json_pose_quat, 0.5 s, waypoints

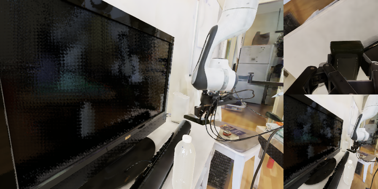R 352 327 108, 21 5 -98, -58 81 -8, 52. Camera -453 505 410, 95 22 -22, 23 -97 4
{"arm": {"position": [0.352, 0.327, 0.108], "rotation": [0.106, -0.306, 0.946, -0.006], "gripper": 0.052}}

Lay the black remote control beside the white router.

{"arm": {"position": [0.421, 0.331, 0.107], "rotation": [0.091, -0.611, 0.785, 0.038], "gripper": 0.012}}
